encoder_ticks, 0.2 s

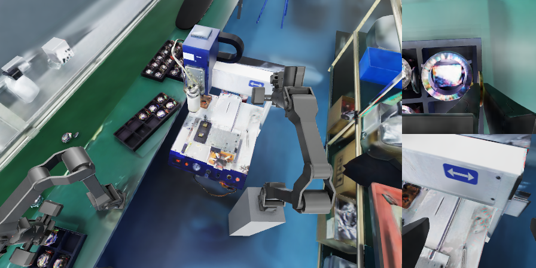R joints 1 71 74 -44 1 1, 354 -309 283, 76 0 -65, -1 -100 0, 86. L joints 131 79 52 -62 11 56, -120 496 86, 14 14 -98, 96 -26 9, 1. Camera -184 -42 875, 51 1 -86, 2 -100 0
2054,2851,2887,1551,2055,2056,86,3543,2945,2644,1338,2176,2687,1

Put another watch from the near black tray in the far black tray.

2054,2851,2887,1551,2055,2056,86,3546,2948,2639,1346,2174,2690,0
